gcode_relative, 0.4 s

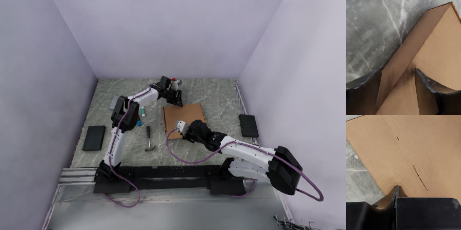R 210 -90 87, 50 57 -65, 86 -41 30, 0. L 443 -64 65, 22 -73 -65, -59 -63 50, 50. Camera -124 5 855, 52 -3 -86, -2 -100 2

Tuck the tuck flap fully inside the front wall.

T1 G91 G1 X0.5 Y-0.3 Z-15.0 A-0.1 B-0.2 C0.2 S0.0
T2 G91 G1 X0.0 Y0.0 Z0.0 A0.0 B0.0 C0.0 S50.4
